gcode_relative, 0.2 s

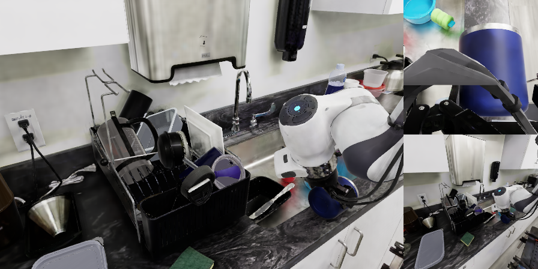R 371 -92 210, -9 -54 -84, -99 16 0, 88. Camera 184 516 690, 66 -58 -48, -67 -75 -1

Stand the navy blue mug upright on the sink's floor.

G4 P0
